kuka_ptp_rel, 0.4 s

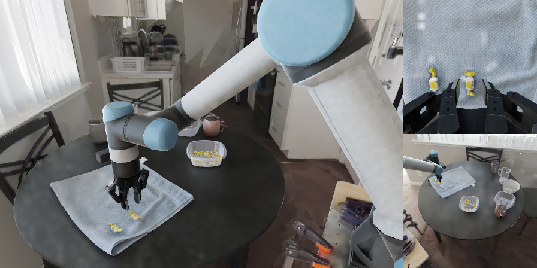R joints -173 -53 92 -129 -90 14, 638 217 68, 0 0 -100, -12 -99 0, 32. Camera 143 575 551, 51 -76 -41, -83 -56 1

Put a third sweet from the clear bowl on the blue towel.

PTP_REL {A1 -0.63, A2 0.04, A3 -0.08, A4 -0.04, A5 0.00, A6 -0.85}
